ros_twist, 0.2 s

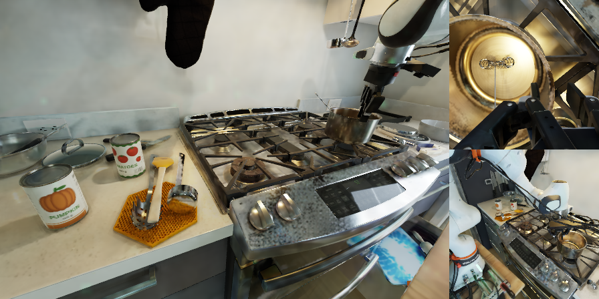R 440 -319 160, 7 -13 -99, -60 78 -15, 35. Camera 168 401 324, 76 -47 -46, -51 -86 4

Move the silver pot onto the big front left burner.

twist: {linear: {x: -0.001, y: 0.000, z: -0.052}, angular: {x: -0.01, y: -0.02, z: 0.02}}
gripper: {position: 0.036}
